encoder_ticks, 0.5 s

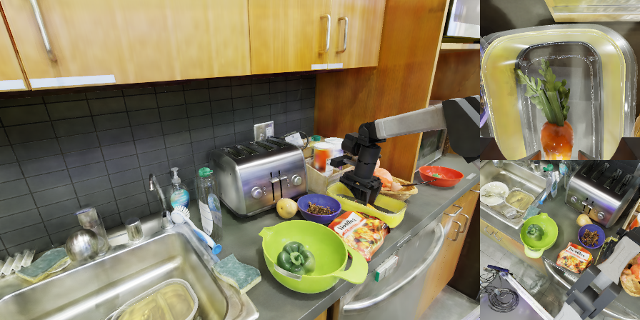R joints -12 136 116 -64 -6 -14, 433 -84 37, 11 9 -99, 4 -100 -8, 45. Camera 79 613 469, 80 -49 -34, -54 -84 -7
1910,3601,3363,1321,1976,1893,45

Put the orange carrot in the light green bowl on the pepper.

1910,3607,3359,1329,1968,1897,45
